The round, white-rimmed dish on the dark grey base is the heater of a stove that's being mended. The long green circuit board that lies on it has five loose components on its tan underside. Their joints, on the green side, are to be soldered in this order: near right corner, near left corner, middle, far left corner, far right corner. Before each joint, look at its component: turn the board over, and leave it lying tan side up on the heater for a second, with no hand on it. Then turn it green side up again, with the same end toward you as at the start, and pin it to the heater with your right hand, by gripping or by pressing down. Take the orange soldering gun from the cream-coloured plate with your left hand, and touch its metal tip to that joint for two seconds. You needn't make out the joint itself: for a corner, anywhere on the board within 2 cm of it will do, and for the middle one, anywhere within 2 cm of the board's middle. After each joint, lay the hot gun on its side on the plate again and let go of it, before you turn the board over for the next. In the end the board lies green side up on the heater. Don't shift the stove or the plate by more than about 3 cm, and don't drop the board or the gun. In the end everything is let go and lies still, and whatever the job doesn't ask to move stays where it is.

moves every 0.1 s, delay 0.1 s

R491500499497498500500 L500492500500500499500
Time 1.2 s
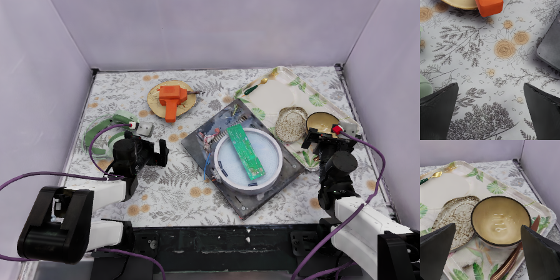C560 R589672362520500598598499480085 L448697363526540588596497473085

R482499498494496500500 L500484500500500498500
R460497496486491499500 L500462500499500495500
R442491495481487499500 L501439503500501492500
R429488495475486499500 L505421503500501488500
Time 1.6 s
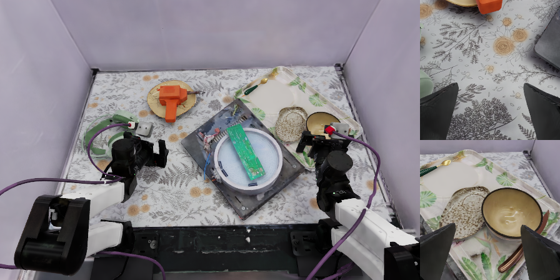C560 R577673360508509599600496492085 L447691362526539588596496474085

R427496491469486498500 L509420496498502486500
R429507487464488496500 L525446474492503481500
R431511485463488495500 L538467458488503476500
R433511483464488495500 L550487445487503472500
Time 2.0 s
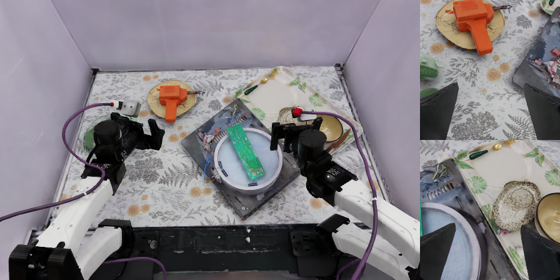C560 R550669359487537592599495516085 L451667361532531590595483472085

R434506482466488495500 L558493442488503471500
R440500483471489497500 L555500443489500471500
R445500484474489499500 L550507446488497471500
R463501485480492499500 L546506450488494471500
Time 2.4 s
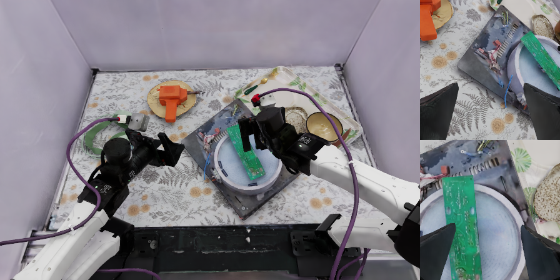C560 R529670357478563575595496531085 L472664341551526582582457463085

R475499488485495500500 L543502454489491471500
R487496491491497501500 L540498458490489471500
R492493494495499502500 L538493463492487471500
R495492497 L531491474494485473500
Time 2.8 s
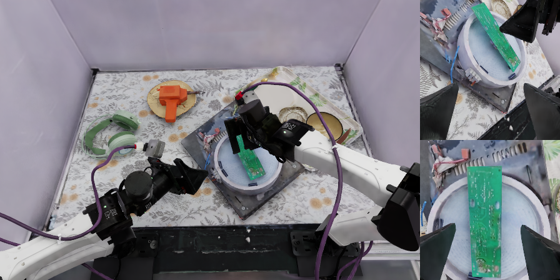C560 R524672354476572565593499536085 L490666321562522576567436464085

R495490500 L526487482495484474500
R494489502 L515485494497484477500
R494488503501501503500 L508483499498486480500
R494489503 L501484504499489485500
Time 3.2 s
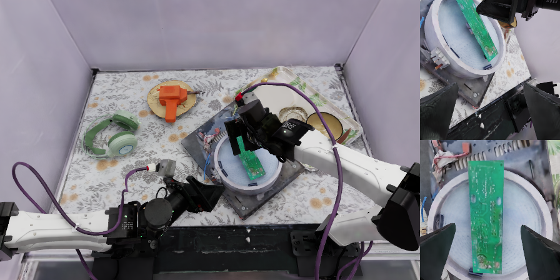C560 R524672353475573564593500536085 L499667314559517579560425471085

R496494501 L498486505499492489500
L497491505500494493500
L497496503500496496500
L498498502500497498500
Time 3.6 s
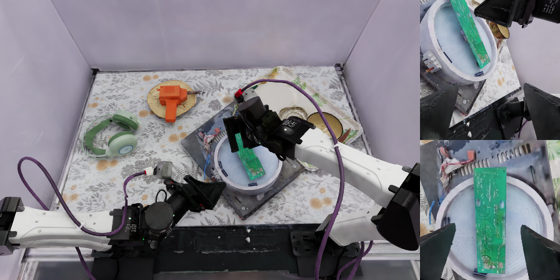C560 R523670354474572565594502535085 L499664315556512582554420474085

L498500501
hold
hold
hold
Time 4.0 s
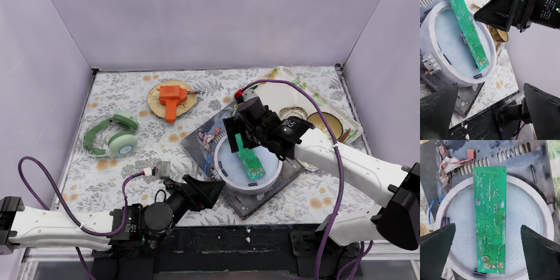C560 R523670354475572564594502535085 L498663315555511583554419476085

hold
hold
R502505499502499499500
R502511497504499498500
R504521494507498497500
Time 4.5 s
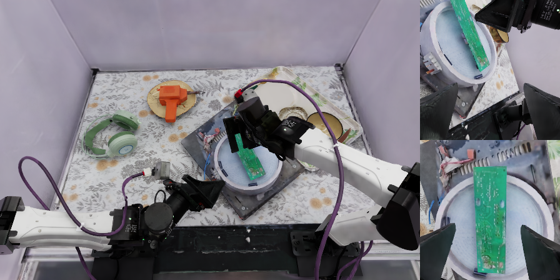C560 R522670353474572564593502535085 L498664315554511583554419476085

R506531492509498496500
R508530495510499497500
R505523501511500500500
R502514506511500502500
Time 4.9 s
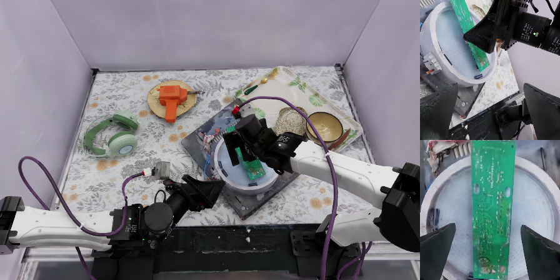C560 R524683349477572565593496538085 L498664315554511583554419476085

R501510508509500502500
R501505508508500502500
R501503507507500501500
R503503505505500500500
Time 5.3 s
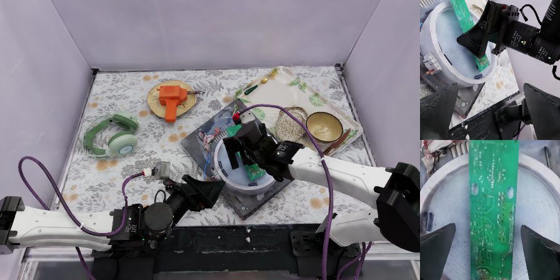C560 R523686350475569568593497538085 L498664315554511583554419476085

R504502503504500499500
R505502502503500498500
R506503502503500498500
R506503501503500498500
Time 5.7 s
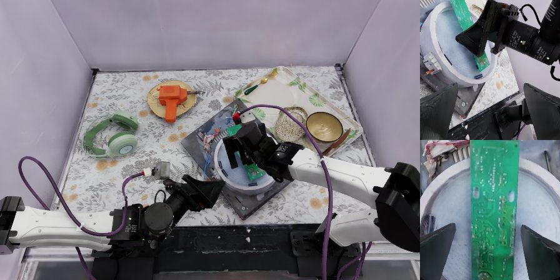C560 R523686350474568569593497537085 L498664315554511583554419476085

R505503501502500498500
R504500501
R501497502
R500497501
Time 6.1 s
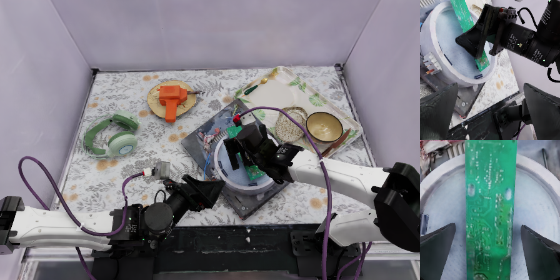C560 R524687350475567570592494538085 L498664315554511583554419476085

R501498500
R501498500
hold
hold
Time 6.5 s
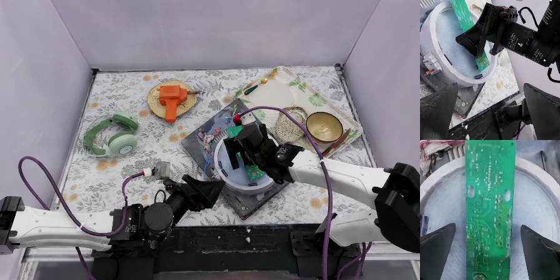C560 R524687351475566571592495538085 L498664315554511583554419476085

hold
hold
R500501499500500500460
R500501499500500500460
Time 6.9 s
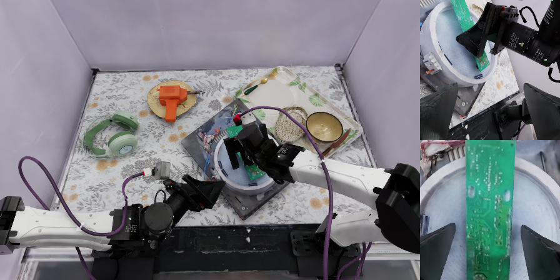C560 R524687351475566571593495538075 L498664315555512583554419476085

R500501499500500500465
R500501500500500500487
R500501500500500500487
R500501500500500500487
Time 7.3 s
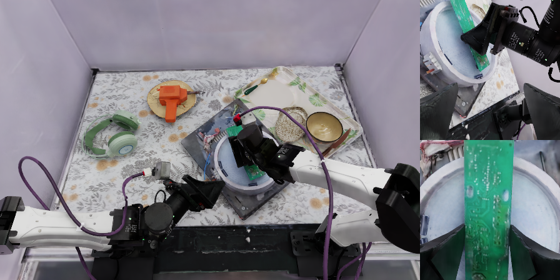C560 R524687351475566571593495537054 L498664315555512583554420476085

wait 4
R500494499
R500488498499501500490
R503480489496507499490
R505473481493513499490
R507474471490520499490
R510479466489526500490
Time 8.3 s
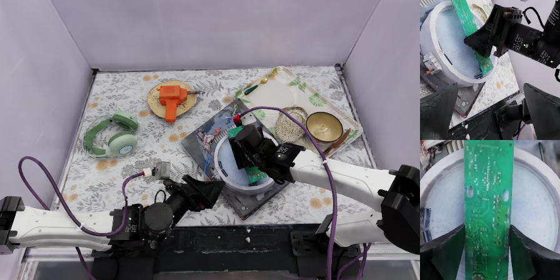C560 R524683346480570568594495533054 L498664315555512583554420476085

R515492464488529499490
R519502465488529497490
R517509476491524497490
R513514486494518497490
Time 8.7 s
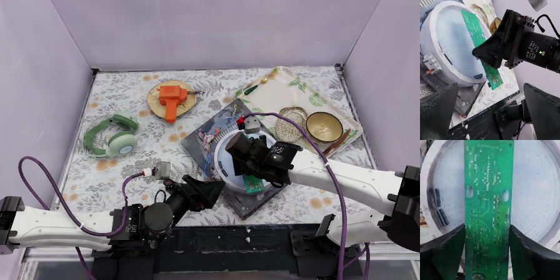C560 R526683335494578562599497513054 L498664315555512583554420476085

R509512494497513498490
R506508498499509498490
R506506499500506497490
R506506499500504496490
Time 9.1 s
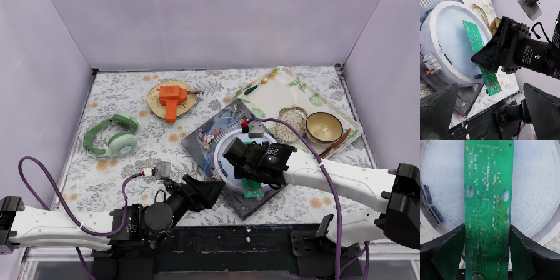C560 R527685334498579561600499505054 L498664315555512583554420476085

R507505499500503496490
R506505499500503496490
R506504500500503496490
R505503500500503496490
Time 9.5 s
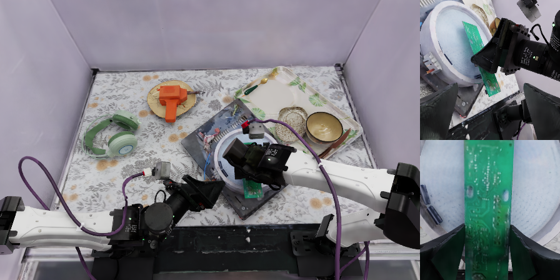C560 R528686334499579561600498504054 L498664315555512583554420476085

R505503500500502497490
R504501499500501497490
R502499500
hold
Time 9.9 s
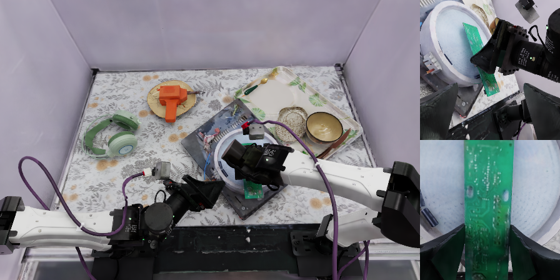C560 R529687334502579561600495502054 L498664315555512583554420476085

hold
hold
hold
hold
R499498500499500500531 L500500500500500499463
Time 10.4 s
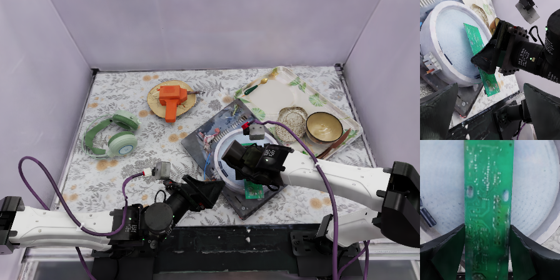C560 R529687334503579561600495502054 L498664315555512583554420476085

R499497500499500500531 L500500500500500499463
R498484500499500501528 L500500500500500500472
R497471501
R509453507499499503500 L501498500
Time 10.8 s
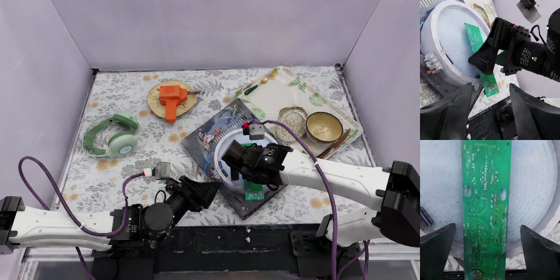C560 R529684334504580561600493502084 L498664315555512583555420476048

R524443511496498503500 L501498500
R550455518492495502500 L501498500
R567470522488492502500 L501497500
R575488522485487502500 L501497500
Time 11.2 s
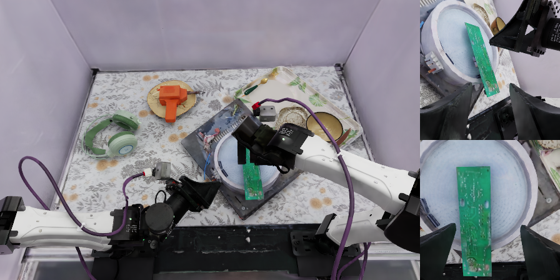C560 R541670342505581559600496497084 L498664315555512583555420476048

R572498521483482502500 L501497500
R559502519484479503500 L501497500
R548500518487477505500 L501497500
R527497516491478506500 L505499498498499495500
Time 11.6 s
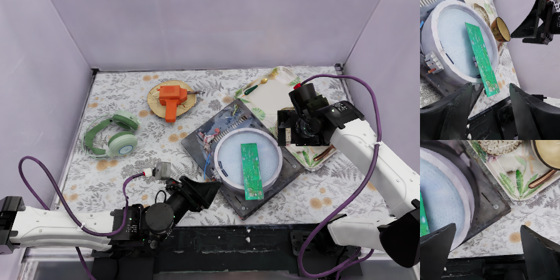C560 R567670349505589545600495499084 L498665315554512583555420476048

R515496514495480507500 L509500495497497491500
R501496507498484506500 L519506489492493480500
R494495504500487506500 L525511486488489472500
R491495503501491505500 L529515484484484464500
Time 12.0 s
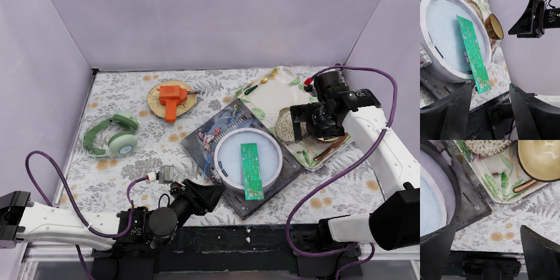C560 R573670352499592539599497510084 L505667310556511582547414480048

R492495504502493505500 L528512486482481457500
R493495504502495505500 L531506488482479452500
R493495504502495505500 L537498491482478448500
R494495505502496504500 L540498497485482456500
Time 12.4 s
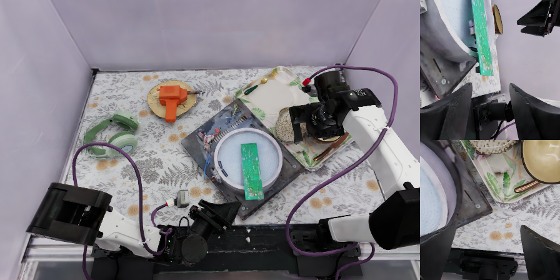C560 R572670352496592539599499513084 L517680303548510587525403497048

R495496504502498503500 L538504502489487467500
R497498503 L523509509494491479500
R499500502 L514515513497493487500
R500500502 L504513514498494492500
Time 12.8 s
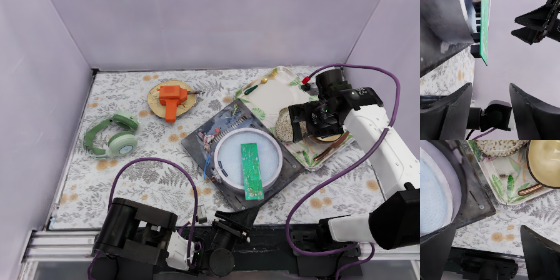C560 R571669352492592539599501516084 L528685301544507590502400507048

R501500502 L501507515499495494500
R501500502 L500499511499496495500
R501500502 L500497508500497496500
L500498506
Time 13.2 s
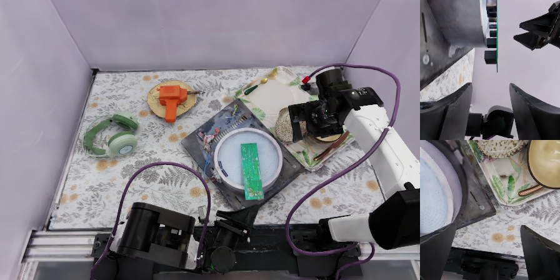C560 R571669353492591540599502516084 L528687303542506591496400508048

L499499506
L499500506
L499501506501498502500
L499501505501498503500
